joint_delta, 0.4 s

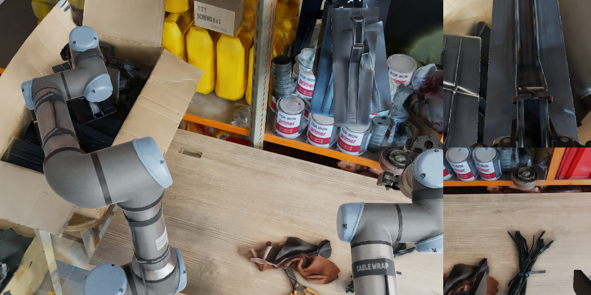R joints -72 -54 -111 -77 82 15, 380 -358 425, 48 1 -88, 1 -100 0, 87. L joints -50 -95 -96 -62 93 -10, 531 600 299, 20 24 -95, 77 -64 0, 28. Camera -498 -182 1513, 61 21 -77, 32 -95 0

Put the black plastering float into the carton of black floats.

L487486467550531496472
